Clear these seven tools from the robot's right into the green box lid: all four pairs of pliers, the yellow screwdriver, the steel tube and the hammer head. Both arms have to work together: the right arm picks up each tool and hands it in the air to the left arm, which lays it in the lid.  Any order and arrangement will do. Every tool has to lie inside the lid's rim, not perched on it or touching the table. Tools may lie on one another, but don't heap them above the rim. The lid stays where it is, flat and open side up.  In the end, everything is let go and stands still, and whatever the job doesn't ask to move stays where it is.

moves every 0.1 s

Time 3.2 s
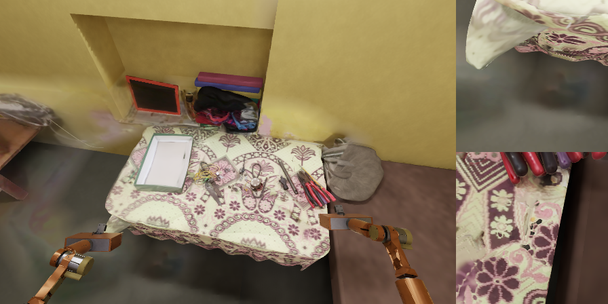C551 R607723342501585552600499500084e611648220 L377729326497586550600504500084e377644207 E500551

B518507497
B518507497
B518507497
B518507497
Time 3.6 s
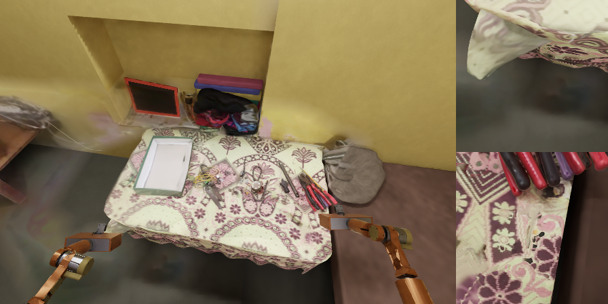C552 R614725341500585552600499501084e619651219 L384731322496586550600504501084e385647204 E500551

B518507498
B518507498
B518507498
B518507497
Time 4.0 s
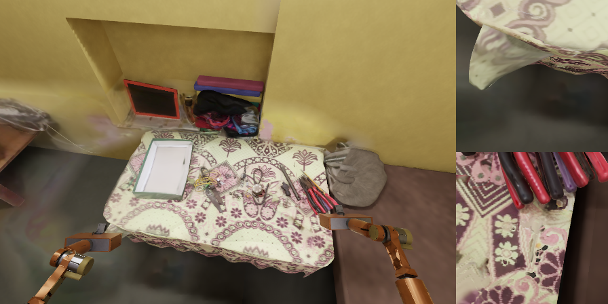C552 R609724342500585552600499500084e613649220 L379730324497586550600504500084e379646205 E500551

B518507497
B518507497
B518507498
B518507497
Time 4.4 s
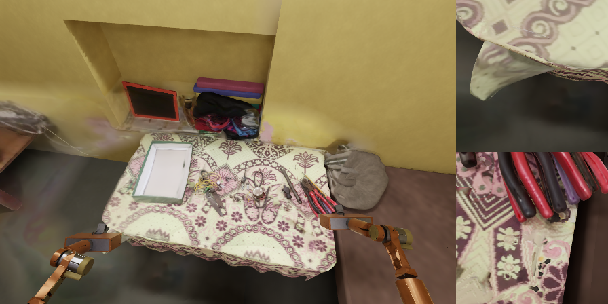C551 R608725346500585552600499501084e612651224 L378732327496586550600504500084e378647209 E500551

B518507498
B518507497
B518507497
B518507497
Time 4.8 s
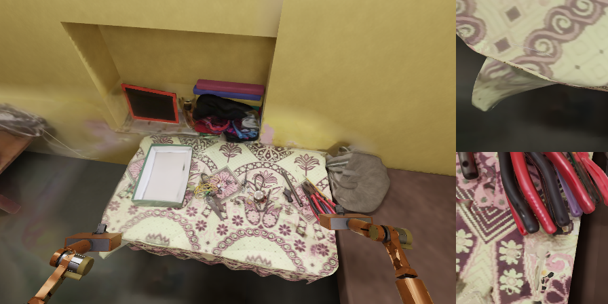C552 R607726337501585552600499499084e610651215 L377732323497586550600504499084e375648204 E500551

B518507498
B518507498
B518507498
B518507497
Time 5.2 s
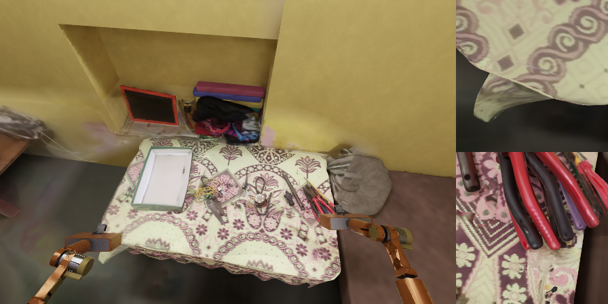C552 R609724340500585552600499502084e614649218 L379730320496586550600504501084e380646201 E500551

B518507497
B518507497
B518507498
B518507498
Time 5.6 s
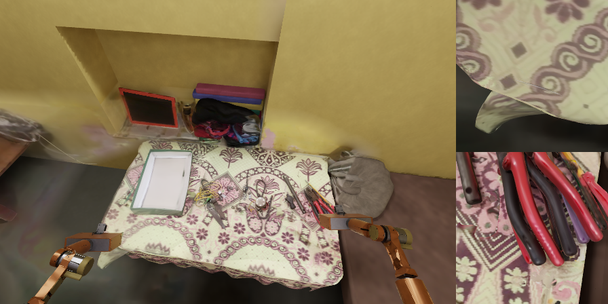C551 R609722340501585552600499499084e612647218 L379728325497586550600504499084e377644207 E500551

B518507498
B518507497
B518507497
B518507497
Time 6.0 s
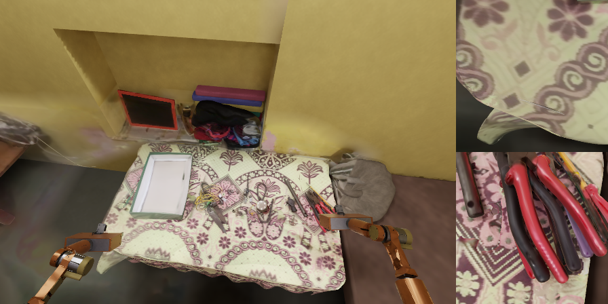C552 R608723341501585552600499500084e612649219 L378730324497586550600504500084e378645205 E500551

B518507498
B518507498
B518507498
B518507497
